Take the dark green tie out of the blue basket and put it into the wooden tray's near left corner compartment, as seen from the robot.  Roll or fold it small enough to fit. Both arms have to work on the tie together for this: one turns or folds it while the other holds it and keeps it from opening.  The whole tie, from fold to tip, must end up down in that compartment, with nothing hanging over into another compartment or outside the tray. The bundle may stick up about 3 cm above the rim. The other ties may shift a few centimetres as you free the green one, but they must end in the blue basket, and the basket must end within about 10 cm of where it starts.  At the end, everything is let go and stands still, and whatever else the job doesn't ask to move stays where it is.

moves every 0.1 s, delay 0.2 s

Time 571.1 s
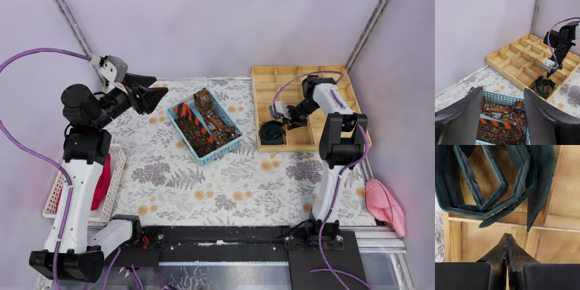C560 R565725398453588499486493599000 L459628371570492571571499430047

hold
R500500498
R500501495
R500501493
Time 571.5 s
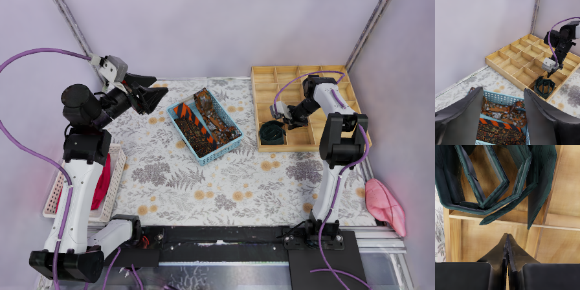C560 R565725398453588499485493599000 L459628371570492571571499430047

R500502490
R500504488500499500500
R501506489
R501506490
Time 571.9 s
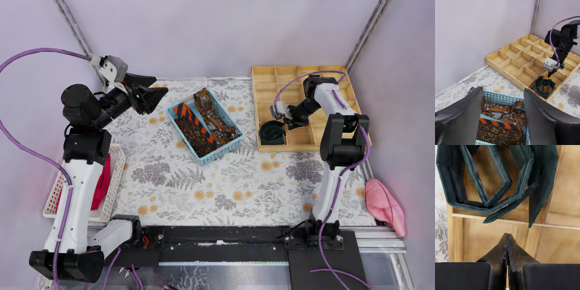C560 R565724397453588499484493598000 L459628371570492571571499430047

R501506492501499500500
R501506493
R498506496
R497506498
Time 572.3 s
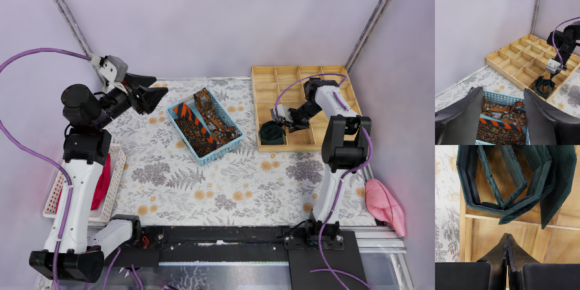C560 R566724393453588499484493598000 L459628371570492571571499430047

R494507500
R492507500
R490507501
R489508501
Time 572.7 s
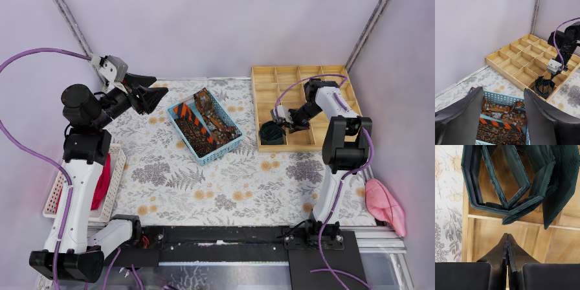C560 R566724393453588499483492598000 L459628371570492571571499430047

R487508502
R487508502
R488509503
R489510503
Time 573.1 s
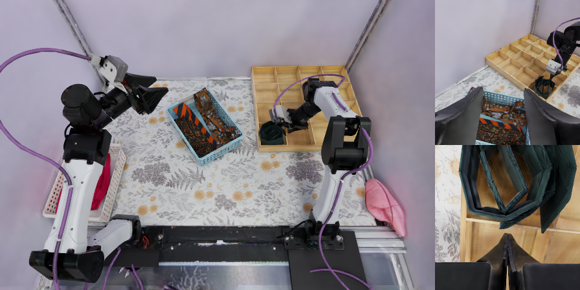C560 R564724394453588499483492598000 L459628371570492571571499430047

R489511504
R489512505
R491512504
R493512504
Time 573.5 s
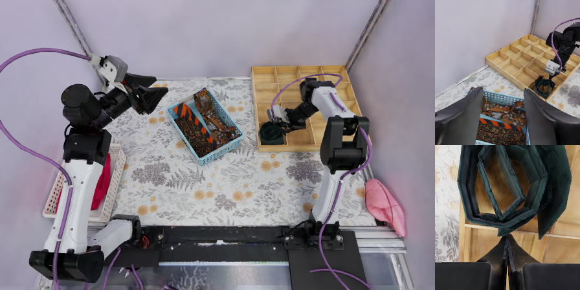C560 R562724394453588500483491598000 L459628371570492571571499430047

R494512503
R494512503
R494512503
R494512503
R495512502
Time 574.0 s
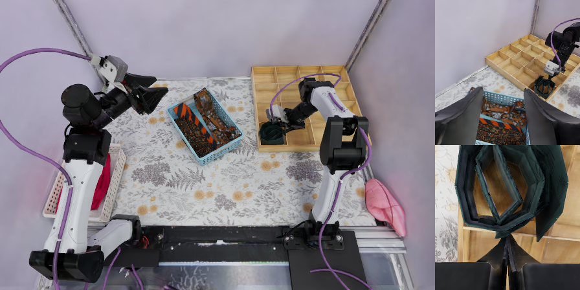C560 R561724394453588500483491598000 L459628371570492571571499430047

R497510501
R499506500
hold
hold
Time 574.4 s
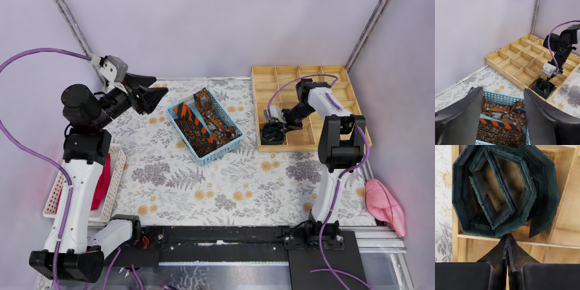C560 R560727395453588499483492598000 L459628371570492571571499430047

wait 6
R503498499
R506495499498500500500
R509491500
R512487500
R518476499
R526466497
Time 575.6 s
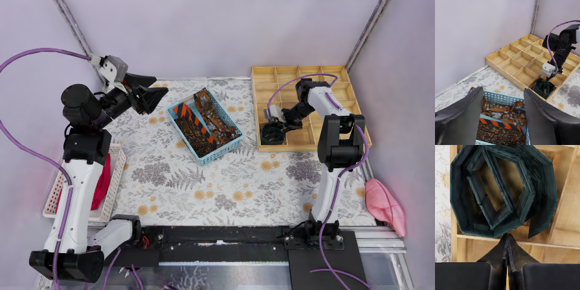C560 R560726395453588499483493598000 L459628371570492571571499430047

R530459496500501499514
R531457493500501499507
R526459488503504498524
R522459485505506496515
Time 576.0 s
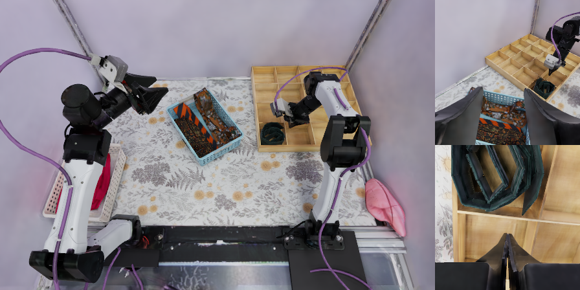C560 R566718397453588500485492599006 L459628371570492571571499430047

R519457484509509495534
R519451485511511494520
R522451487513513493534
R525454491513514492521
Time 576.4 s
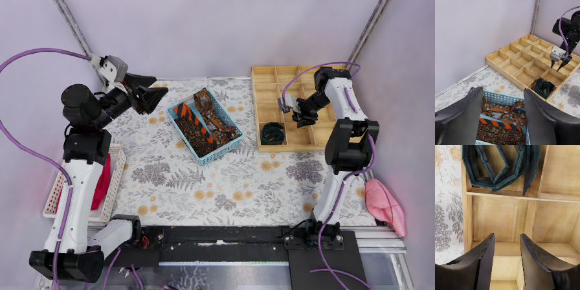C560 R570710395454588505490489599037 L459628371570492571571499430047

R526460492513515492534
R526461494513515491520
R522471496510512493514
R519479499507509494500
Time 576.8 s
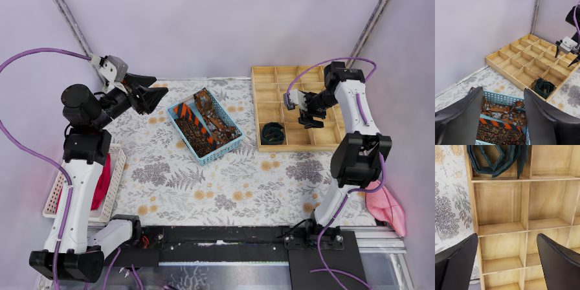C560 R573698391458589519499478598076 L459628371570492571571499430047

R516488500505506495500
R514493500503505495500
R513493501503504496500
R513493500503504496500
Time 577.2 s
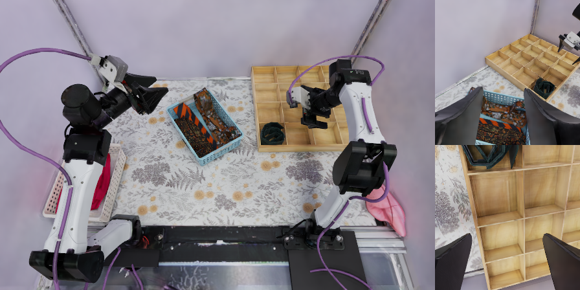C560 R575693391461588526504474596083 L459628371570492571571499430047

R511493500503503496500
R508493500503502497500
R503494499503500498500
R500497500
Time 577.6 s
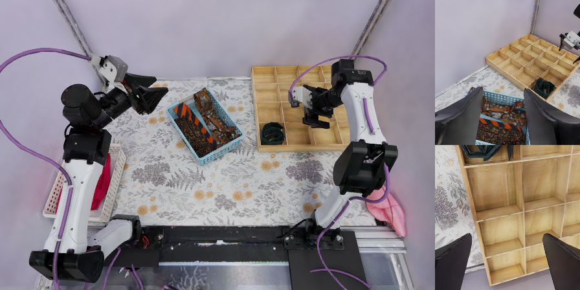C560 R578692391465589528507473596083 L459628371570492571571499430047

hold
R500502501
R499502501
R499502500
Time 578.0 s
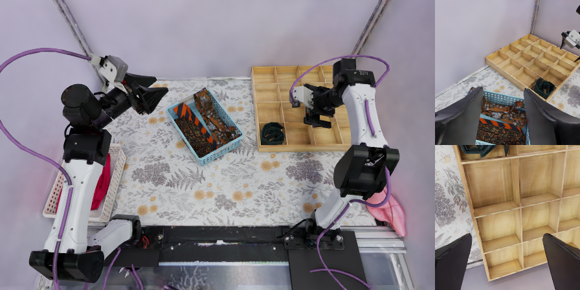C560 R579691391466589530507470595083 L459628371570492571571499430047

R499502500
R499502500
hold
hold
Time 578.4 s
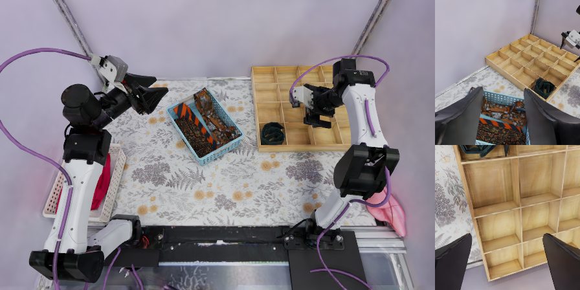C560 R579691391466589530507470595083 L459628371570492571571499430047

hold
hold
hold
hold
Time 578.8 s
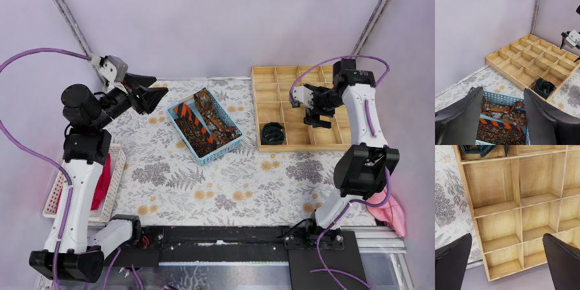C560 R579691391466589530507470595083 L459628371570492571571499430047

hold
hold
hold
hold
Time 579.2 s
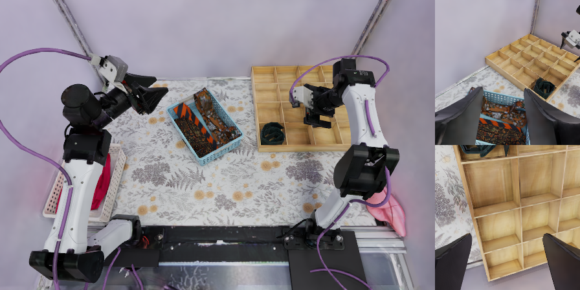C560 R579691391466589530507470595083 L459628371570492571571499430047

done
